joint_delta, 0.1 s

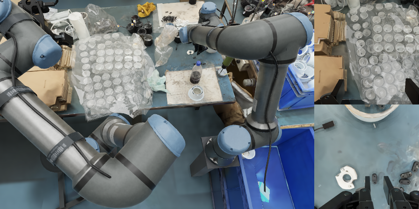R joints -78 -119 -97 -54 90 76, 637 -304 52, 0 0 -100, -91 -42 0, 22. L joints -44 -53 -110 -85 70 41, 373 363 430, 49 0 -87, 0 -100 0, 88. Camera -194 24 961, 46 -3 -89, -9 -100 -1

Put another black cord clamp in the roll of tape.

R500499500500499499499
